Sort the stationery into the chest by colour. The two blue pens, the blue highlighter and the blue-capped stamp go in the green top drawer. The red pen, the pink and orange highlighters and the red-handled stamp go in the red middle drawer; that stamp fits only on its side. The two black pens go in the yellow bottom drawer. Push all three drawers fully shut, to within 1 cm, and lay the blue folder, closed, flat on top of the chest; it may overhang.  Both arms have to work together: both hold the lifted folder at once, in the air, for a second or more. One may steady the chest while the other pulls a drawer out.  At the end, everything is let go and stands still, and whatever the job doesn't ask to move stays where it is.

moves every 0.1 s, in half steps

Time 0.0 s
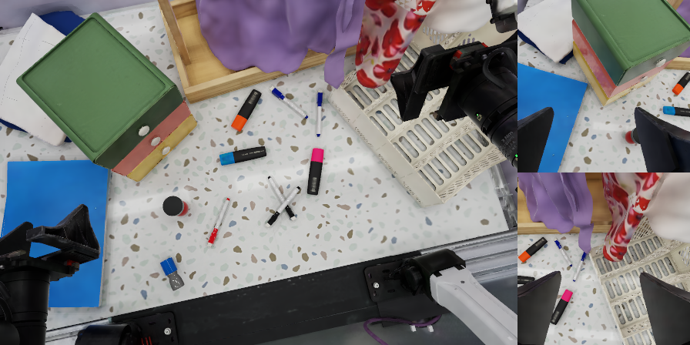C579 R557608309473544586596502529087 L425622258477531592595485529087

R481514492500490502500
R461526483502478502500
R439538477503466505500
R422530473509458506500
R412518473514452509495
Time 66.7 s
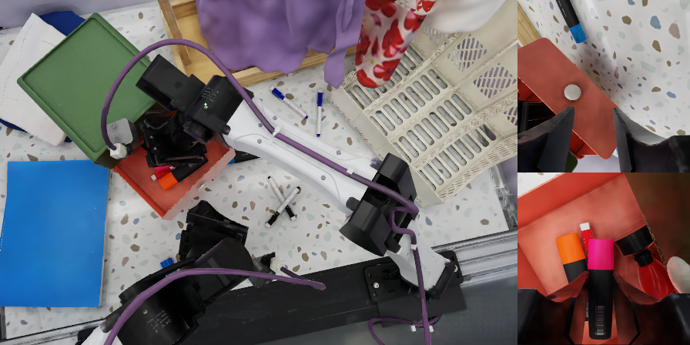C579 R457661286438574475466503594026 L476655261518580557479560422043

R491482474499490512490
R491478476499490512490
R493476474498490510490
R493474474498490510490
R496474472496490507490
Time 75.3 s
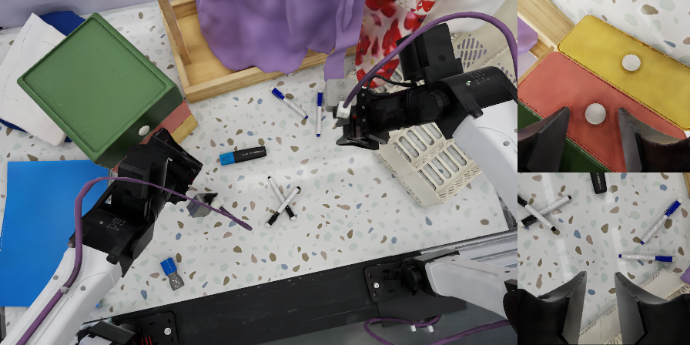C579 R536653297429570500501501600033 L453659295510576564444558441053

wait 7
L514496484
L527494467
L534488456512496502500
L532484445522494503500
L516462452516492501496
L499444467504492501500
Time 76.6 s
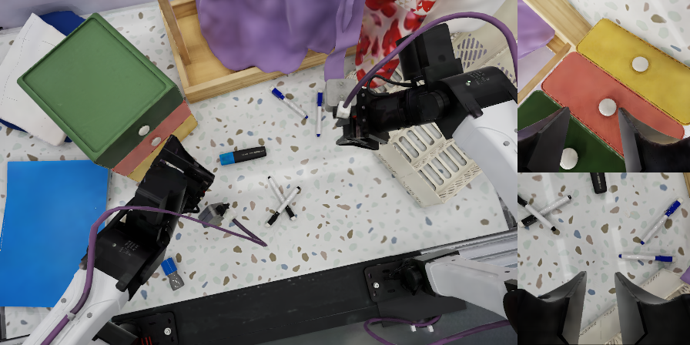C579 R536653297429570500501501600033 L458654291509569572443563447051

L493432486492494500493
L496432489482498498500
L488454487476500499495
L479482485471502500500
L475516482469502504500
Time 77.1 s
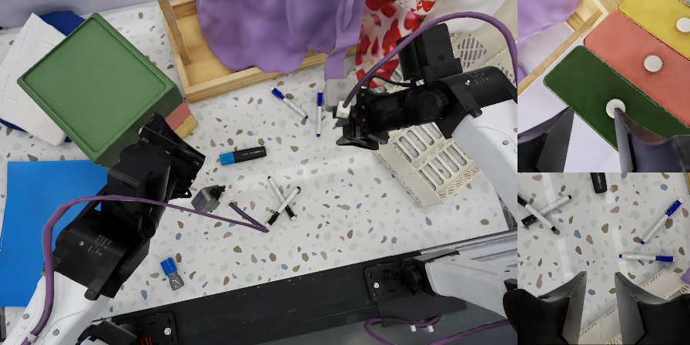C579 R536653297429570500501501600033 L457636296508566574447566447044

L484538480471506504500
L492544480474508505500
L489544483479508504500
L487542485479506504500
L489542483481504504500
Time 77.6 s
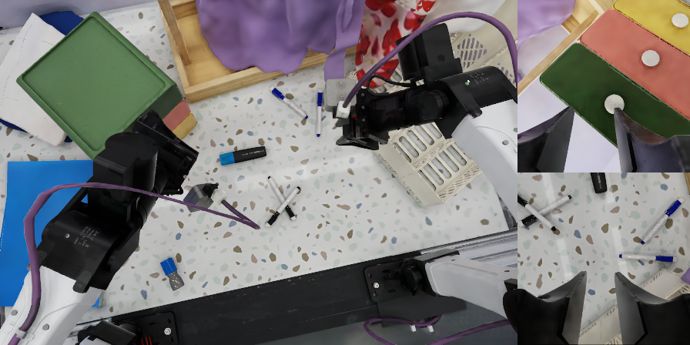C579 R536653297429570500501501600033 L455635297510570571446564445044

L492542482481502504500
L494540480483502505500
L494540480483502505500
L494540480483502505500
L494538480485500505500
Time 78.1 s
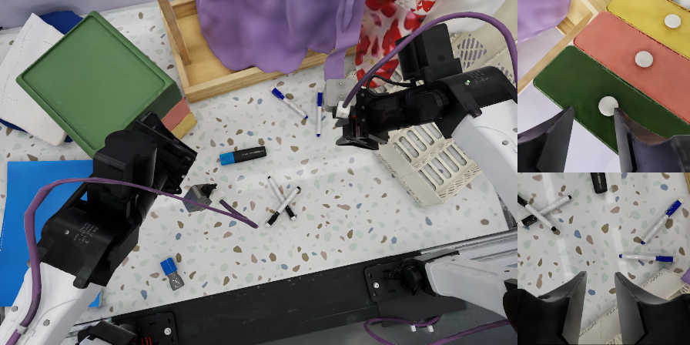C579 R536653297429570500500501600033 L455637297510572569446562443044

L495530483487502503500
L499522484491502502500
L501516486494502501500
L502512490
L504508493
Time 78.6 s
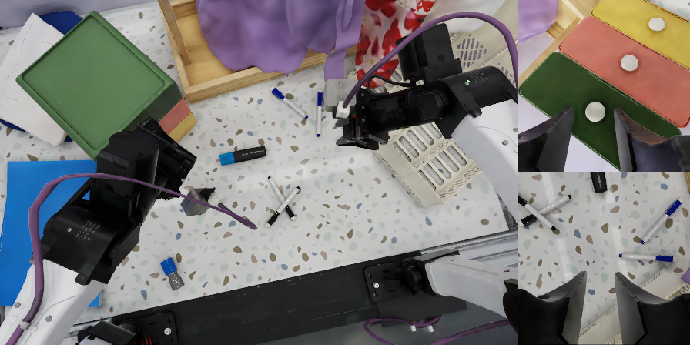C579 R536653297429570500501501600033 L453640295508576565445558440044

L505502497
L504498499
L504496499
L504494501
L502494500
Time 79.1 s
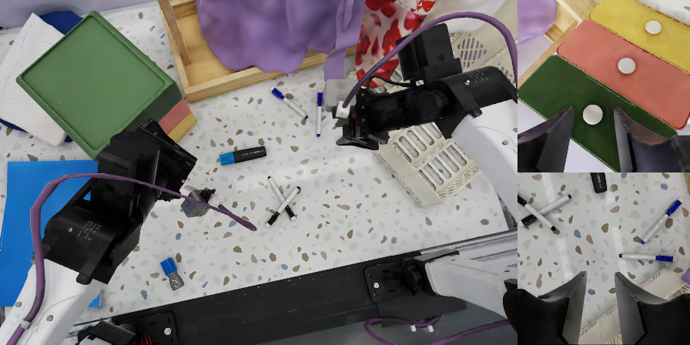C579 R536653297429570500501501600033 L454641294509576564444557440044

L502494500
L502494500
L502494500
L500494500
L500494500
L500496500
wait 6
L498500508
L496500511
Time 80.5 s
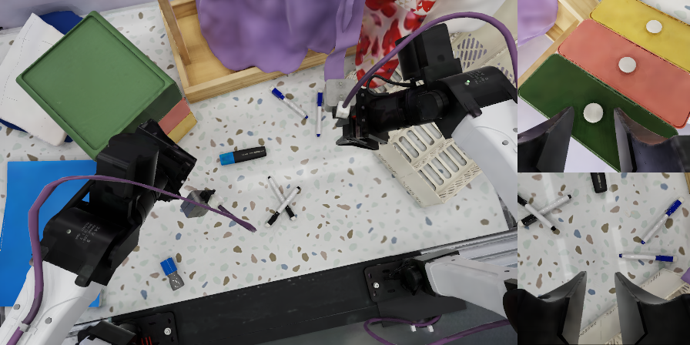C579 R536653297429570500501501600033 L454640294509576565445558440044

L493502515
L492504519
L489506522500498500500
L491508525
L495508522
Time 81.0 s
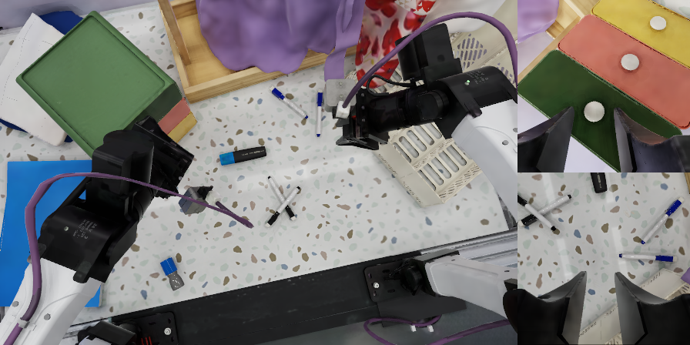C579 R536653297429570500501501600033 L452641296509575565445559440044

L498508518
L499502514498500500460
L499500514500500500460
L497502514498500500471
L497500514500498502480
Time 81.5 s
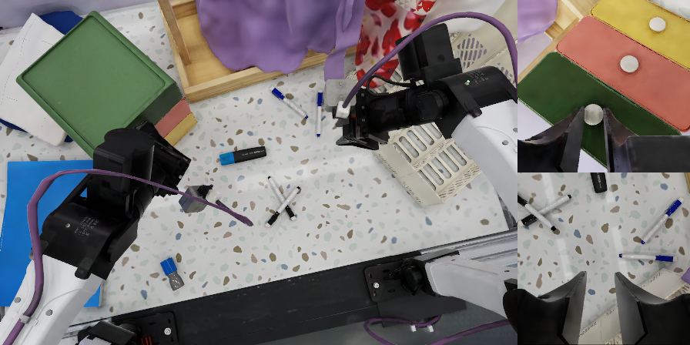C579 R536653297429570500501501600033 L452641296509575565445558440021

L497500514500500500480
L498500512500498502480
L498500510
L498500508
L503500503
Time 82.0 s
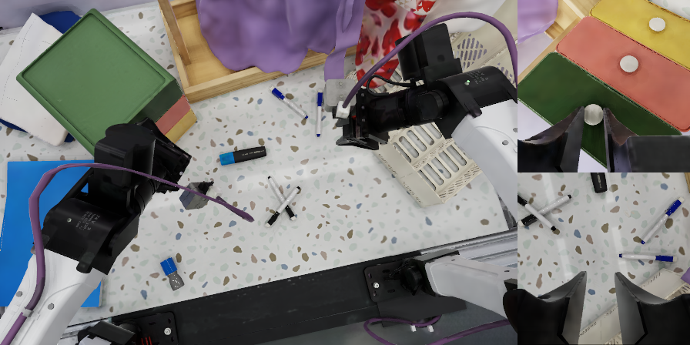C579 R536653297429570500501501600033 L453641297509576565445558440022

L508500493
L520500482
L533502470
L547502453
L558502439
L562502429
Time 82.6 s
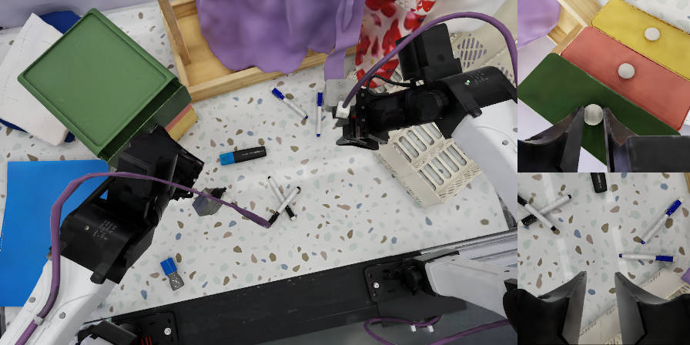C579 R536653297429570500501501600033 L459641293507575565446558439021

L565502426498502498490
L560502429
L553502434
L543500444
L535500450
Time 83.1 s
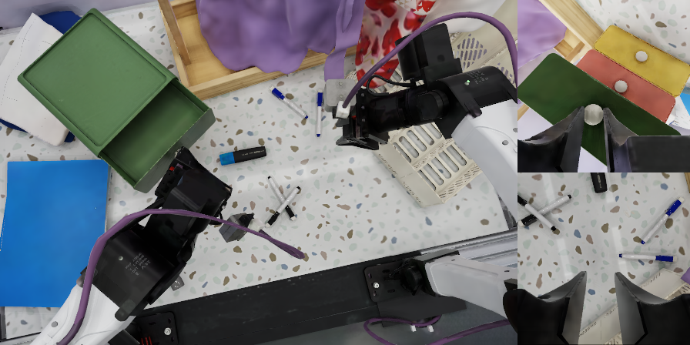C579 R536653297429570500501501600033 L469641284508576565446558439021

L528500457
L523500460
L520500463
L517500467
L515500468
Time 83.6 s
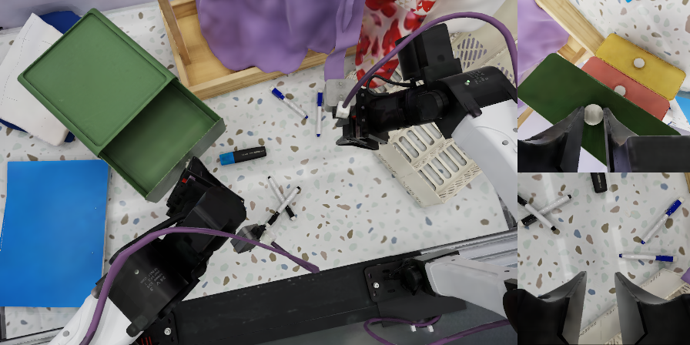C579 R536653297429570500501501600033 L474641280508575565445558440021

L514500470
L514500470
L512500472
L507500477
L504500480
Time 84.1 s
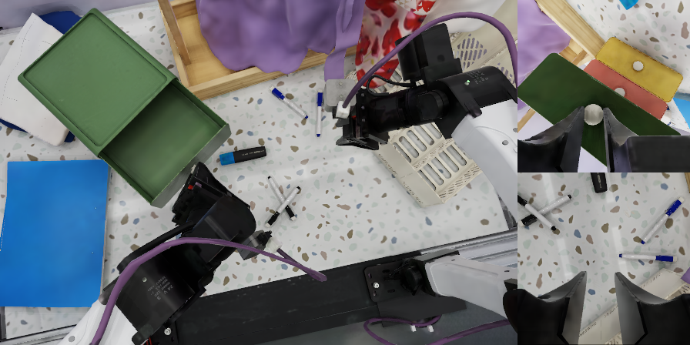C579 R536653297429570500501501600033 L476641278508575566445559440021

L502500482
L502500482
L502500482
L499500484
L497500487
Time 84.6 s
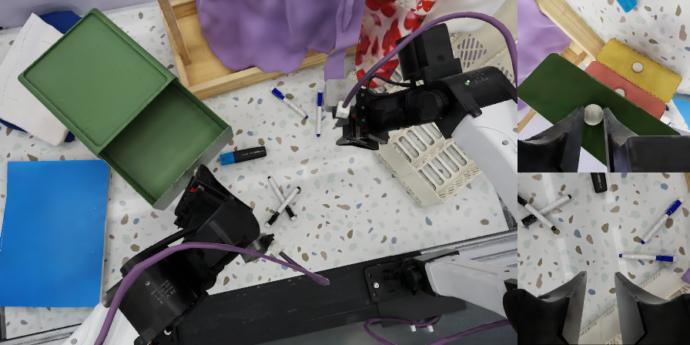C579 R536653297429570500501501600033 L477641276509575566445559441021

L494500491
L493500494
L493500496
L493500496
L492500498
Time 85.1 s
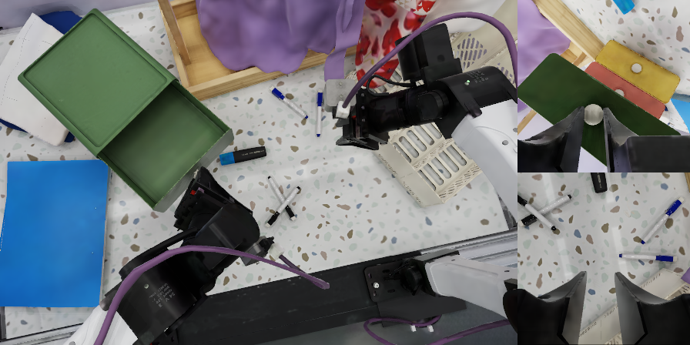C579 R536653297429570500501501600033 L477641275509575565445558440021

L494500499
L494500501
L496500501
L497500503
L498500502
L498500502500498500523
L500500502500498500523
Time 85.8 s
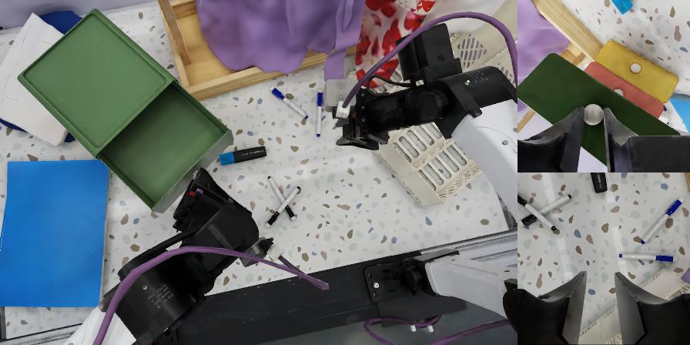C579 R536653297429570500501501600033 L477641275509576564445558439032

L500500502500498500521
L505496505
L507494508
L507494508
L507494508
L507494508
L507494508
L522488490
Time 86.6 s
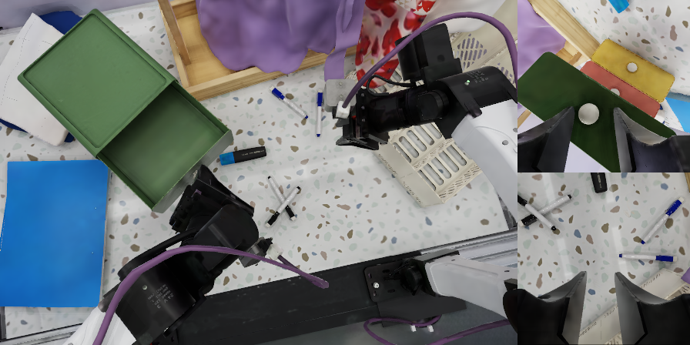C579 R536653297429570500501501600033 L476641275508576564446557439043

L538484473
L560490468495494497500
L571508464483486494500
L569532474471474494500
L564548479463466492500
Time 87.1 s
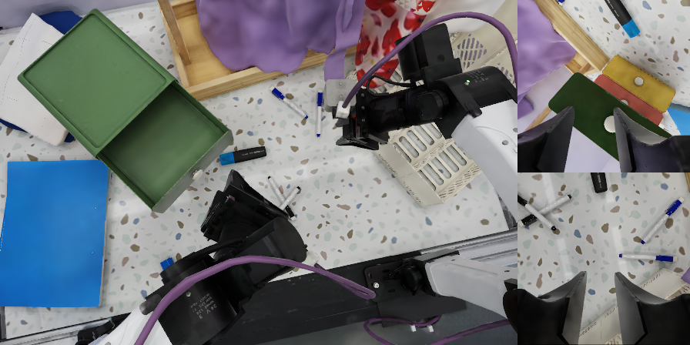C579 R536653297429570500501501600033 L491639272510578562450558436043

L562554478459462489500
L565556475456462487500
L568558469452464484500
L569560465450464485500
R505494505500504502500 L569560463448464485500
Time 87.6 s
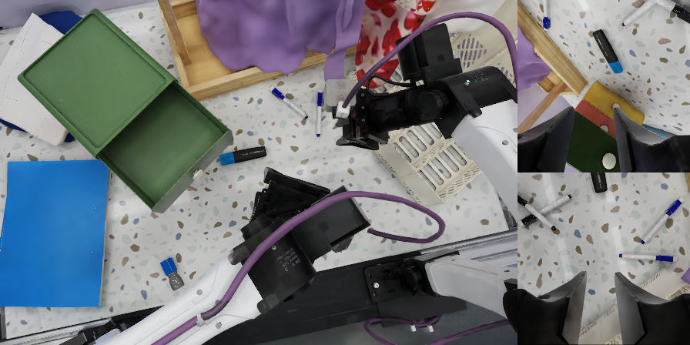C579 R536653297429570500501501600033 L505645274507586550469549419043

R510488510502506502500 L568562459448464487500
R525472526501514504500 L566562459446464486500
R540454541505520507500 L562564460444464486500
R550438555506526509500 L554564466443462488500
R548424563510526512500 L545566471443460488500
